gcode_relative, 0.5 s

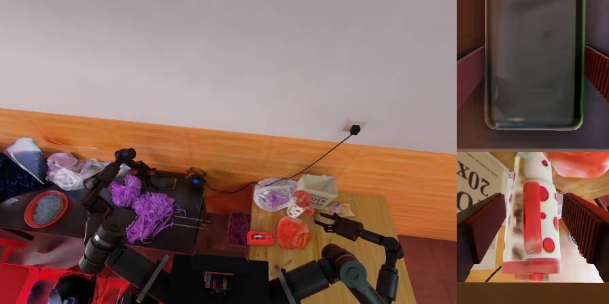R 341 -526 156, 50 58 -65, -76 66 0, 51. L 562 461 8, 1 -42 -91, -100 -3 0, 78. Camera -146 -12 1464, 57 1 -82, 6 -100 3

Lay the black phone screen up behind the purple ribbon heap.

T1 G91 G1 X18.7 Y19.0 Z-22.2 A-0.1 B0.0 C0.0 S44.7
T2 G91 G1 X-0.1 Y0.2 Z-0.5 A0.0 B0.1 C-0.3 S85.6
